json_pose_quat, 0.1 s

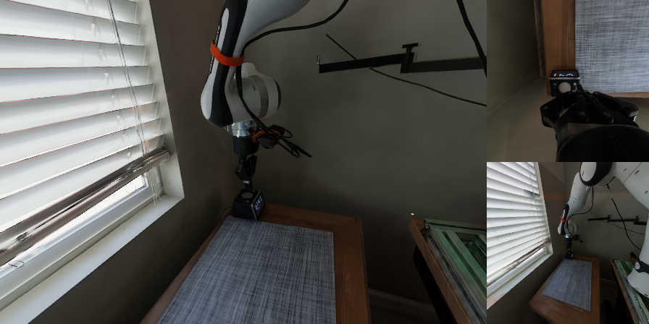R 495 -343 125, -2 0 -100, 5 100 0, 0. Camera 304 240 452, 31 -88 -37, -95 -31 -6
{"arm": {"position": [0.495, -0.343, 0.125], "rotation": [0.009, -0.025, -1.000, 0.002], "gripper": 0.000}}

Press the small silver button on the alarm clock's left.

{"arm": {"position": [0.502, -0.347, 0.122], "rotation": [0.000, -0.022, -1.000, 0.002]}}
